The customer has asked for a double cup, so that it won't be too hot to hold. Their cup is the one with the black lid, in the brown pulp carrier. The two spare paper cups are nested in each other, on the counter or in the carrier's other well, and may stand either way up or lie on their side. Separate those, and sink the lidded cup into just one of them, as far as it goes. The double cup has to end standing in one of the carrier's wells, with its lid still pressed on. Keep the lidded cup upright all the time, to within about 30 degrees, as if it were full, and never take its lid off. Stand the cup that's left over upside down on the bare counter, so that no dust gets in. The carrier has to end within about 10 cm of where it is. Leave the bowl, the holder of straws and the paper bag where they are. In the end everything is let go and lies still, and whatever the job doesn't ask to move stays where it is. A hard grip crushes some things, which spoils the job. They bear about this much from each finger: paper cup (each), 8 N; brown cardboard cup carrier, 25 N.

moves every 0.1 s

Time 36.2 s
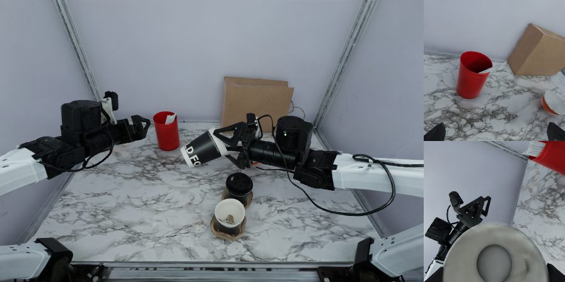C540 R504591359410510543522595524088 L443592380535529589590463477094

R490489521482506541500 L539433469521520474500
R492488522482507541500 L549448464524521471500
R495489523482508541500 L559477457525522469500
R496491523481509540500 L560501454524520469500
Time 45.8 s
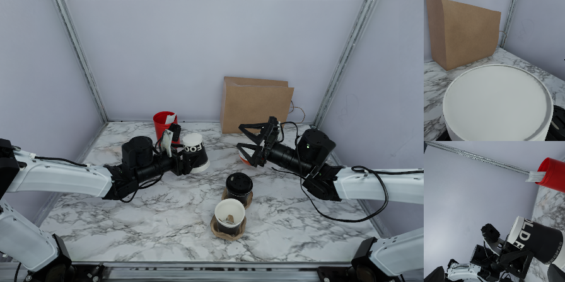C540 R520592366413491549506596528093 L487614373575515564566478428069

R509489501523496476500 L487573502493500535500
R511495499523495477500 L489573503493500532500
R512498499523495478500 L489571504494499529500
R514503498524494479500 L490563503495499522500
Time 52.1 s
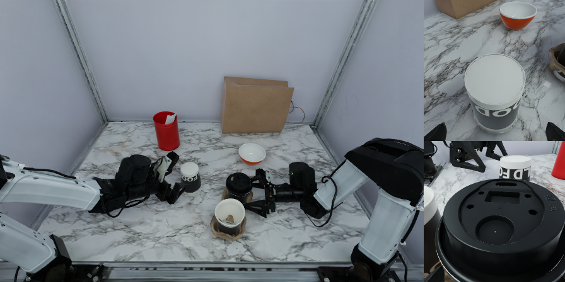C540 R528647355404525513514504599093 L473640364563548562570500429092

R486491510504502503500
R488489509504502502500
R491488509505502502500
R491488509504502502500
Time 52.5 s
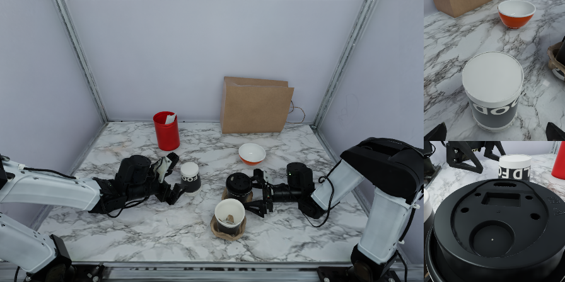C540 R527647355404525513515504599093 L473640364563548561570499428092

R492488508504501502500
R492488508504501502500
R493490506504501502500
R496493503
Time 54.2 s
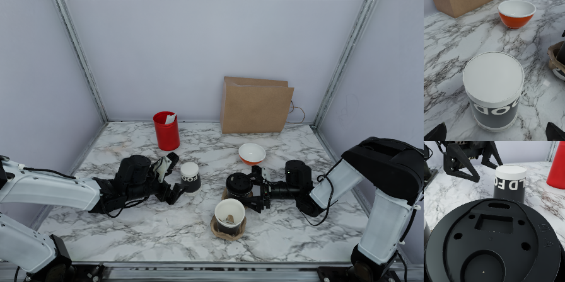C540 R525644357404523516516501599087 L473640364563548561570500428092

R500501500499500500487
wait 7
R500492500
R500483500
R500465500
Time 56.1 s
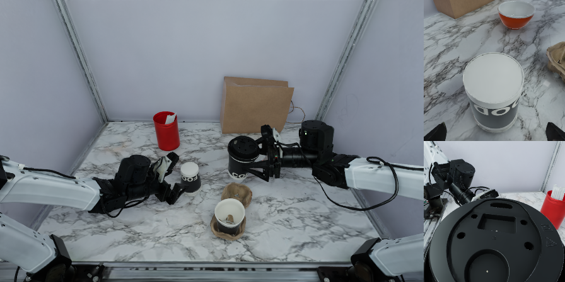C540 R522601354402517514513495599076 L473640364563548561570500428092

R485468453493492494500
R487498456493493494500
R491524463493495494500
R494543473494497494500
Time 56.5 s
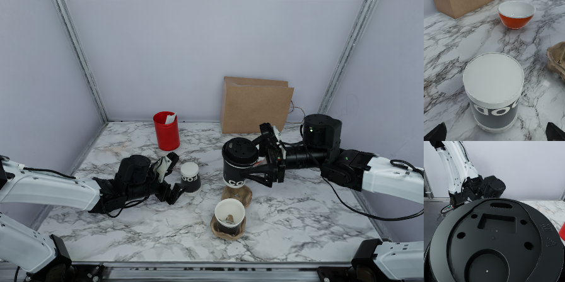C540 R518595340402519502502498600076 L473640364563548561570500428092

R497544483494499494500
R497534488498500497500
R497523492
R497523491501500500500
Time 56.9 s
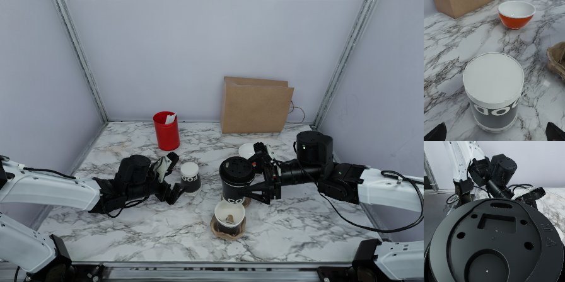C540 R517605335403523500500502600076 L473640364563548561570500428092

R497522492
R498518495
R498517496501500500500
R498517496
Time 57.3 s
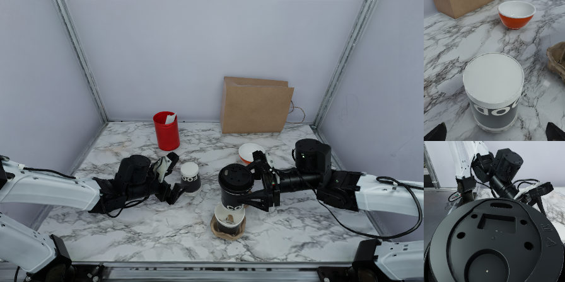C540 R517608333403522499499501600076 L473640364563548561570500428092

R498518496
R498518496
R499519496500500499500
R499516498
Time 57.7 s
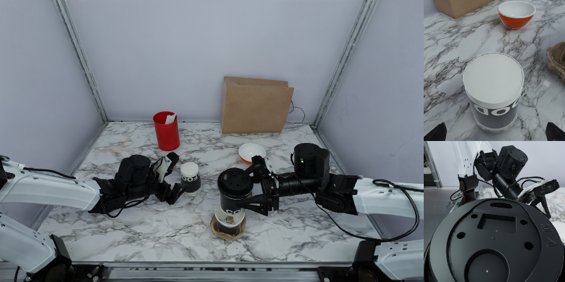C540 R516611331402522498498501600076 L473640364563548561570500428092

R500514499
R500511499
R500511499
R500512499
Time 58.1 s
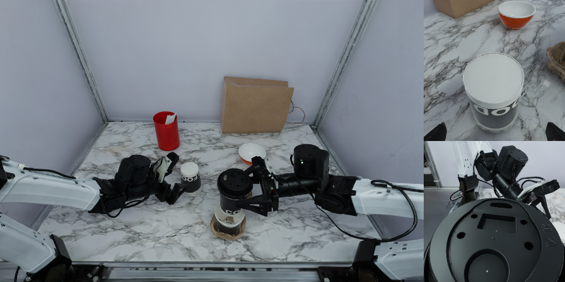C540 R516611331402521498498500600076 L473640364563548561570500428092

R500512499
R500511499
R500506500
R500502501
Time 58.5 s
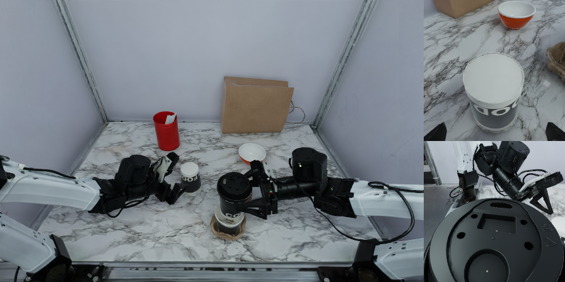C540 R516614331403523498498501600076 L473640364563548561570500428092

hold
hold
hold
hold
R500505500
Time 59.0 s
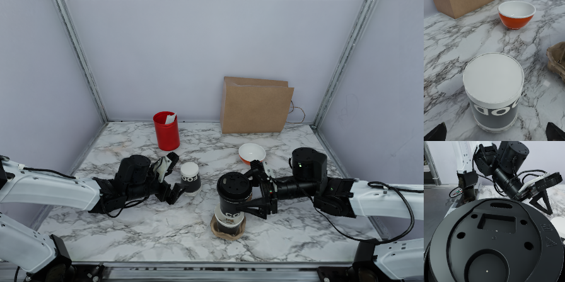C540 R516614331403522498498501600076 L473640364563548561570500428092

R501511500
R501521500
R500526500
R500525501
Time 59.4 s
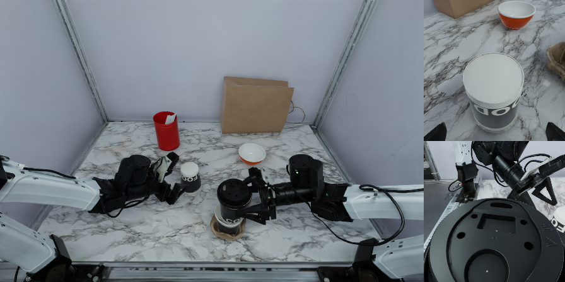C540 R516620331403524498498503600076 L473640364563548561570500428092

R499519502
R499512502503500503500
R498503502503500504500
R498501502503500504500
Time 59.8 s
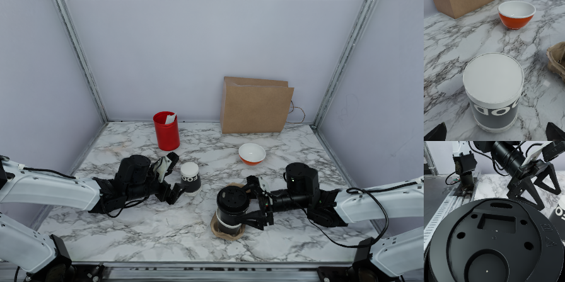C540 R516628331403525498499503600076 L473640364563548561570500428092

R499501502503500503500
R499504501
R500506501
R500506501
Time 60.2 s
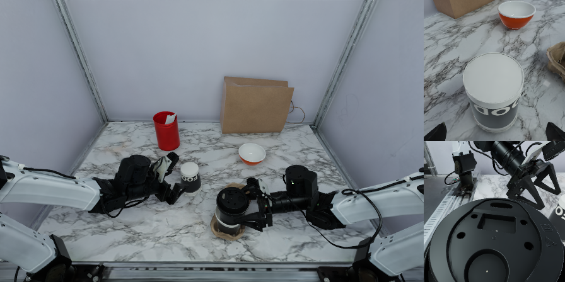C540 R516630331403524498499502600076 L473640364563548561570500428092

R500506501
R500504501
hold
hold
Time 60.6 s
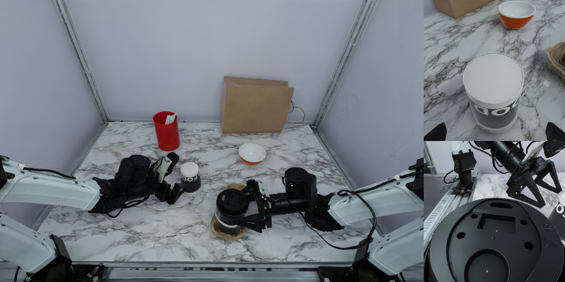C540 R516632331403523498499502600076 L473640364563548561570500428092

hold
hold
R500500501500500500518
R500500500500500500518
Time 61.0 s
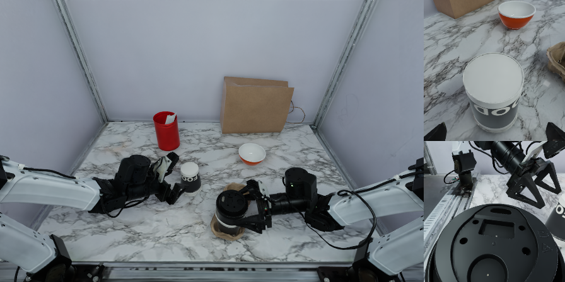C540 R516632331403523499499501600086 L473640364563548561570500428092

R500501500500500500513
hold
hold
hold
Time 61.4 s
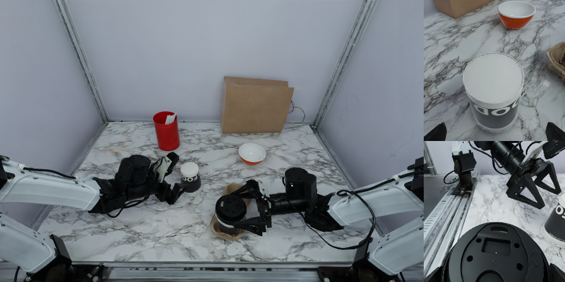C540 R516632331403523499499501600093 L473640364563548561570500428092

R511498499
R522496500
R539491499
R551486499
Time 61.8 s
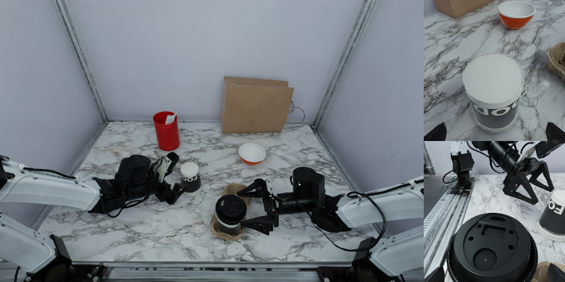C540 R523630333402522502502500600093 L473640364563548561570500428092

R548475496499497500500
R540469491497495498500
R522470487495493496500
R508469489494493496500
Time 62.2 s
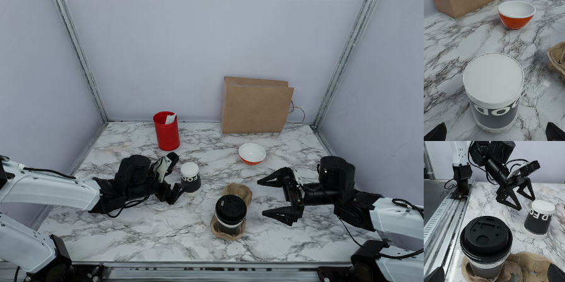C540 R534618333402518503502495600093 L473640364563548561570500428092

R501482491493494496500
R501495493493496496500
R501503494494497497500
R501500495496498498500
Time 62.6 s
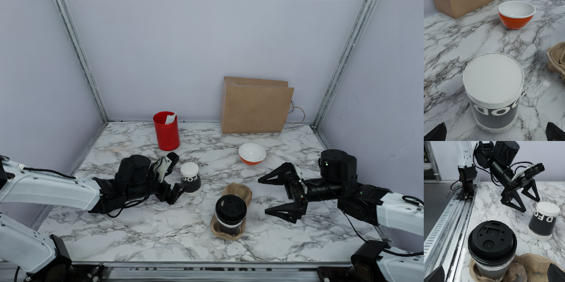C540 R535616332402522500500500600093 L473640364563548561570500428092

R500497496497498499500
R500496497498498499500
R500494497
R500493498
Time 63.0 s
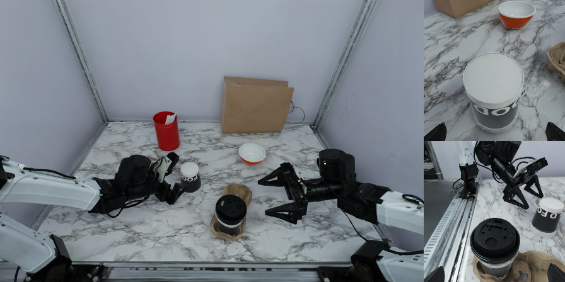C540 R535616331403523499499502600093 L473640364563548561570500428092

R500495499
R500498499
hold
hold
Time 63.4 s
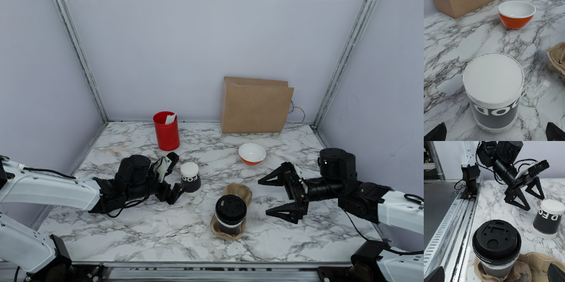C540 R535615331403523498498502600093 L473640364563548561570500428092

hold
hold
hold
hold
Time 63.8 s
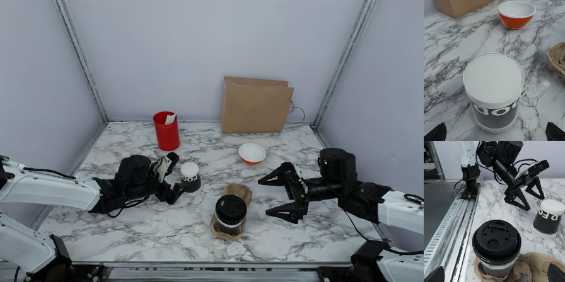C540 R535615331403523498498502600093 L473640364563548561570500428092

hold
hold
hold
hold
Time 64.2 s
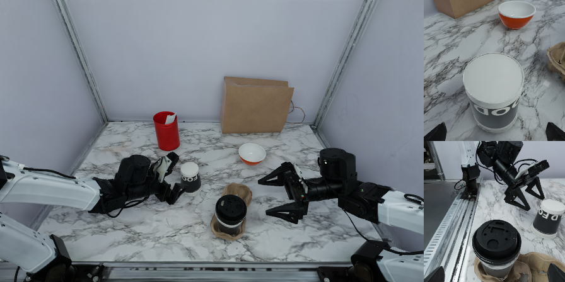C540 R535615331403523498498502600093 L473640364563548561570500428092

hold
hold
hold
hold
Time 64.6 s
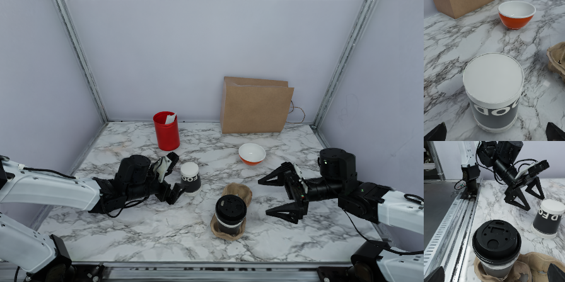C540 R535615331403523498498502600093 L473640364563548561570500428092

done
